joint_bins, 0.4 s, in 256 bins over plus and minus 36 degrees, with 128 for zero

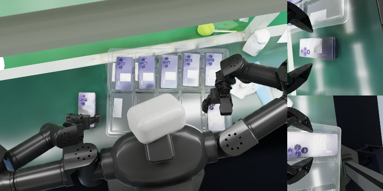R joints -93 -68 138 -108 26 -41 51, 147 -318 29, -42 5 -91, 12 99 -1, 78. L joints -59 94 -105 -143 -82 -19 -47, 234 280 68, 34 -5 -94, 17 98 1, 92. Camera 11 47 1700, 16 -3 -99, -17 -99 0

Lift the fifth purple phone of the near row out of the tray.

120 120 128 122 123 124 137 178 121 140 137 117 141 116 125 254
